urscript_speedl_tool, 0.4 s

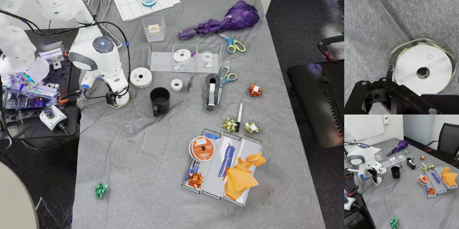R -240 1136 683, -2 100 2, 27 -1 96, 87. Camera 1161, 0 89 46, 100 0 0

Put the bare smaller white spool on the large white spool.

speedl(in_tool([0.003, 0.000, 0.019, 0.00, 0.00, 0.00]), a=5)
rq_move(0)
